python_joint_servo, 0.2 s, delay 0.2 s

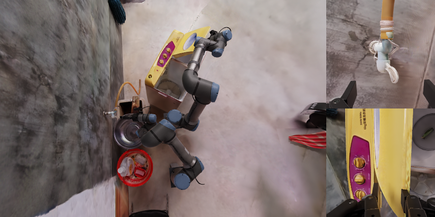R joints -207 -111 -82 -72 126 7, -271 -839 1062, 50 -32 -81, -68 44 -59, 30. L joints -145 -150 -98 49 131 60, 464 -324 839, 95 -20 -24, -29 -24 -93, 88. Camera 116 -1 2259, -2 -25 -97, -100 10 0
right.servo_j([-3.613, -1.934, -1.434, -1.263, 2.205, 0.121])
right.gripper.move(0.030)
left.servo_j([-2.526, -2.611, -1.708, 0.857, 2.288, 1.040])
left.gripper.move(0.088)

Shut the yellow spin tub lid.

right.servo_j([-3.661, -1.963, -1.461, -1.250, 2.263, 0.054])
